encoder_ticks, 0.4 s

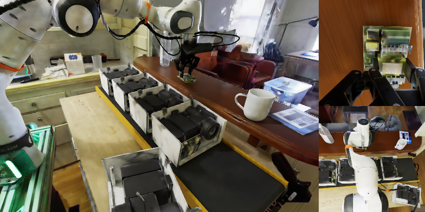R joints 5 42 10 -63 -3 111 -77, 759 168 201, 8 8 -99, -100 0 -8, 43. Camera 313 -607 496, 32 81 -49, 94 -35 3
2103,2524,2166,1328,2011,3311,1168,43

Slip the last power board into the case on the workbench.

2160,2532,2097,1360,2021,3282,1513,2
